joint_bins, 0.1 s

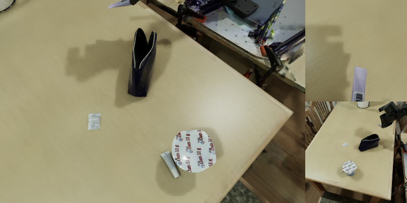R joints -10 88 64 -29 21 20, 355 -110 146, 49 -45 -74, -62 -78 6, 16. Camera 656 320 542, -28 -34 -90, -75 66 -2

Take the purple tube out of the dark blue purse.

121 127 115 146 120 118 30
